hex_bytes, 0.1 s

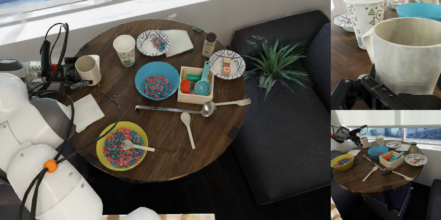R -300 815 576, 94 27 18, 18 2 -98, 80. Camera 861, 0 89 45, 100 0 0

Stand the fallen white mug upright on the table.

7F27FF803800800800896
